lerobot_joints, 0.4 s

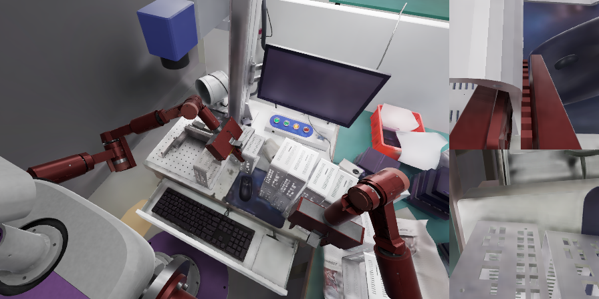R joints 153 -32 -120 -115 94 128 -124, 321 -418 126, -1 2 -100, 7 100 2, 92. L joints 29 98 -36 -71 -69 75 30, 507 -118 99, -4 -68 -73, -100 3 3, 3. Camera 75 -249 789, 52 25 -81, 44 -90 0
{"right_j1.pos": 153.1, "right_j2.pos": -32.1, "right_j3.pos": -119.6, "right_j4.pos": -115.3, "right_j5.pos": 94.2, "right_j6.pos": 128.5, "right_j7.pos": -124.3, "right_grip.pos": 100, "left_j1.pos": 29.4, "left_j2.pos": 97.7, "left_j3.pos": -36.0, "left_j4.pos": -70.5, "left_j5.pos": -68.8, "left_j6.pos": 75.0, "left_j7.pos": 29.9, "left_grip.pos": 3}

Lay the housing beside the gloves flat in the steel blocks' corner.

{"right_j1.pos": 153.1, "right_j2.pos": -32.1, "right_j3.pos": -119.6, "right_j4.pos": -115.3, "right_j5.pos": 94.2, "right_j6.pos": 128.5, "right_j7.pos": -124.3, "right_grip.pos": 100, "left_j1.pos": 28.2, "left_j2.pos": 98.1, "left_j3.pos": -36.5, "left_j4.pos": -70.7, "left_j5.pos": -69.4, "left_j6.pos": 76.1, "left_j7.pos": 28.9, "left_grip.pos": 0}
